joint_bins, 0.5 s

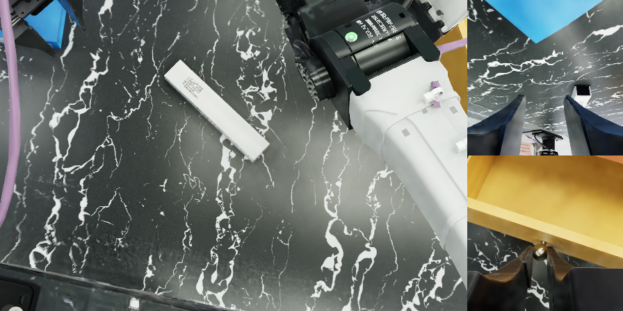R joints 38 113 90 -51 61 70, 411 -152 143, 65 -61 -46, -68 -74 2, 16. L joints -4 114 91 -73 6 -59, 331 237 82, -10 -10 -99, 84 -54 -3, 40. Camera 143 -9 767, 13 3 -99, 22 -98 0

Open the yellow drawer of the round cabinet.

135 136 146 103 119 143 0 128 128 128 128 128 128 115
